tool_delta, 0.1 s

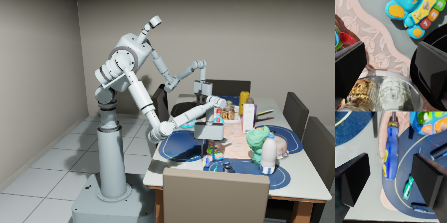R 223 778 1462, 0 100 0, 99 0 -11, 54. L 252 701 2058, 1 100 0, -70 0 71, 62. Base. Camera 853, 0 34 94, 100 0 0

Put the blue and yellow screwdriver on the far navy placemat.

R497500524500500504501 L500500500 B500500500
